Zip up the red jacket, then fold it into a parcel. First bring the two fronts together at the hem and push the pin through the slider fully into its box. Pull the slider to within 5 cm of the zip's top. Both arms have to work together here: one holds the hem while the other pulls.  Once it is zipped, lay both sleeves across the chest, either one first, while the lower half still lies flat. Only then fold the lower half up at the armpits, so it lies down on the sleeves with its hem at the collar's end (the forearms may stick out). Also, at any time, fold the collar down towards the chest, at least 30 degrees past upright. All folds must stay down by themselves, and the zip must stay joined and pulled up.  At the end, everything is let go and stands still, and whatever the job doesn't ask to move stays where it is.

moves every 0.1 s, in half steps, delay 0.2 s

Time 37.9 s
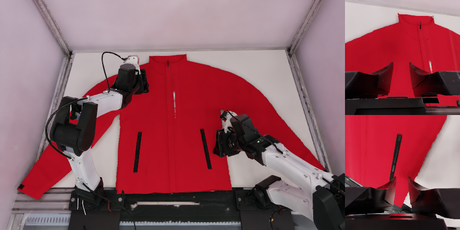C560 R543726343455578543588531537030 L459719416516556581598481494044

R514432615547484510508 L455448487520526504505
R530432628548486508506 L445456476518528505500
R521434615546488507500 L456454485519524503500
R523434616547486505508 L453458481518524505505
R527434617546486503508 L454464475515528506505
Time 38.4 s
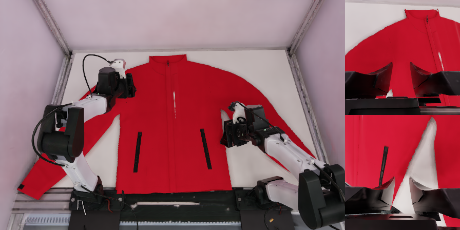C560 R552726355453576546587528541038 L443717411522556580598483485049

R540434630549488502505 L443470466513530509500
R534436617547490501500 L454468475514526508500
R533436614548488499507 L454470472514526508506
R538436617547486498508 L456472471511530509506
R549436630548488497506 L447476464511532509500
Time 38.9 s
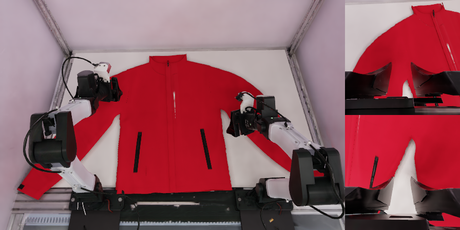C560 R559724366452572550585524547047 L430717406526556579597487478055

R543438617545490497500 L455476470511526509500
R543438613548488497508 L455474470511528509505
R546438612548488497508 L458476468511530509505
R557438625548488497505 L447476464511532509500
R547440613546490496500 L456470476514526508500
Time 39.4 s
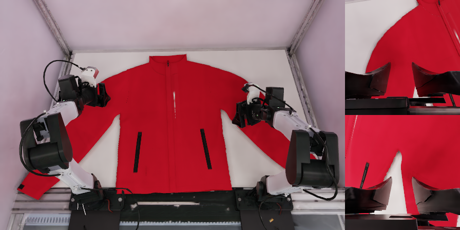C560 R567723378450569553583519552060 L418718400532558575594489468063

R552442609544490495507 L455468482514528508505
R556444606545490493507 L453466490516530509505
R566446612545490493506 L442470489516532509500
R559448601542492494500 L448480490514526508500
R554456580540492494500 L464496491511522504500
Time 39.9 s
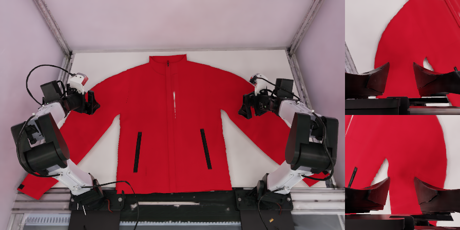C560 R577723391450565558582514556067 L404718394536559572591493460067

R548462565537492495500 L480500498511520501500
R550468559534494496500 L482498508513518501500
R549468557532496495500 L480492512513514501500
R542462557532496495500 L479488513513512501500
R537456557532494495500 L485482515515510502500
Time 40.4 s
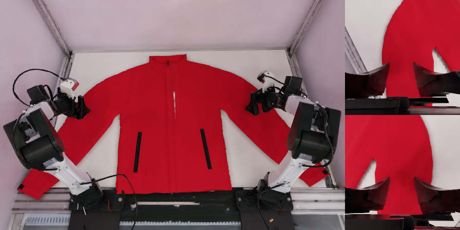C560 R584726394449563559581512557068 L396723390539561569589494455067

R534454558532496495500 L489482517514510499500
R535458556531496494500 L490482515514510499500
R536460552528496495500 L490482515514510499500
R536462552528496495500 L488482514514508499500
R532458550528498495500 L494480515513508501500
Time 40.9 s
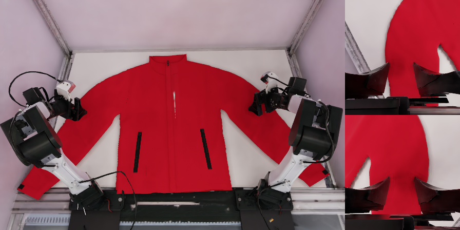C560 R587727396449562560581511558068 L393724390540560569589494454067

R525458546527498497500 L498476517513508501500
R519456545527498497500 L501474519513508501500
R519456545527498497500 L502474517514508499500
R519456545525498496500 L502474517513508498500
R519456545525498496500 L502474517513508498500
